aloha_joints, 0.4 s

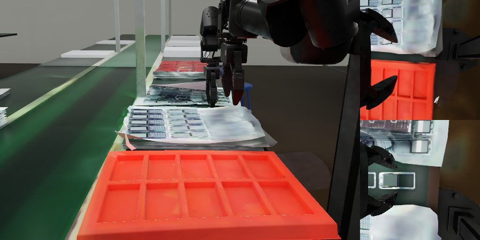R joints -76 -77 109 -109 57 -45 41, 269 -362 24, -1 0 -100, -9 100 0, 67. L joints -45 57 -66 -138 -31 -9 -96, 255 129 156, 0 -1 -100, -10 99 -1, 92. Camera 393 1088 397, 0 -96 -29, -100 -1 1
[-0.788, 0.989, -1.153, -2.402, -0.548, -0.153, -1.671, 1.00, -1.335, -1.342, 1.896, -1.907, 0.998, -0.791, 0.724, 0.72]

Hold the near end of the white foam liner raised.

[-0.788, 0.989, -1.153, -2.402, -0.548, -0.153, -1.671, 1.00, -1.379, -1.388, 1.871, -1.953, 0.950, -0.838, 0.771, 0.33]
